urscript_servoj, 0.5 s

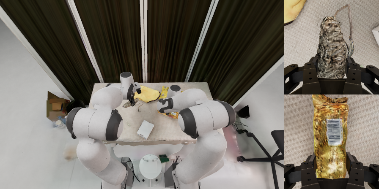R joints 22 11 -11 -143 7 153 72, 459 -169 70, -2 2 -100, -93 37 2, 44. L joints -27 5 15 -133 -5 136 8, 494 143 162, -4 -3 -100, -87 -48 5, 38. Camera -115 26 1169, 56 2 -82, 1 -100 -2
servoj([0.3815, 0.1894, -0.1953, -2.5020, 0.1174, 2.6724, 1.2523]) # right
rq_move(122) # right
servoj([-0.4729, 0.0820, 0.2695, -2.3260, -0.0798, 2.3709, 0.1356]) # left
rq_move(140) # left

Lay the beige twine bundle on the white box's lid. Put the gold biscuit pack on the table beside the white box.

servoj([0.3910, -0.0792, -0.1938, -2.8786, -0.0507, 2.7952, 1.4201]) # right
servoj([-0.5545, -0.0363, 0.2257, -2.4888, 0.0134, 2.4527, -0.6488]) # left
rq_move(254) # left
